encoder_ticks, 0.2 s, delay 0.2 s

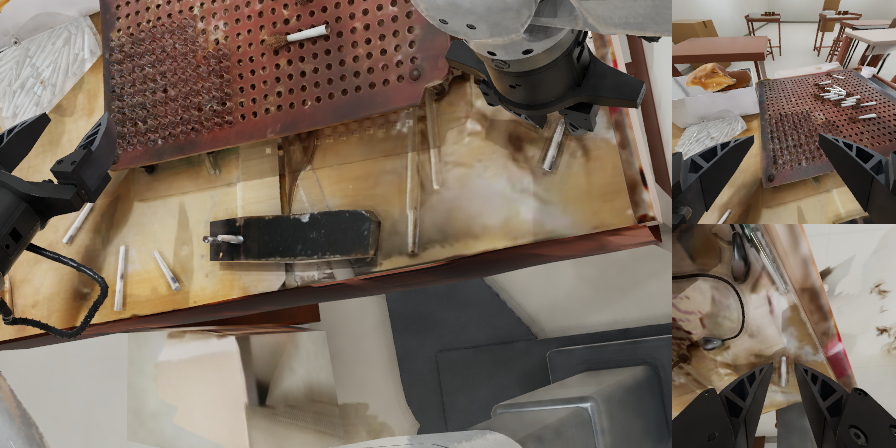R joints -21 -43 -10 -107 172 2 -71, 275 -102 22, -21 11 -97, -47 -88 0, 26. L joints 117 -83 -125 -134 9 49 -55, 356 312 145, 78 -20 -59, -26 -97 0, 90. Camera 110 -236 709, 16 45 -88, -13 -88 -47
1808,1556,1937,834,4009,2067,1237,26,3377,1101,624,524,2151,2603,1420,90

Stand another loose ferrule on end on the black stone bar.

1759,1554,1977,844,3980,2067,1225,0,3377,1101,624,524,2151,2603,1420,90
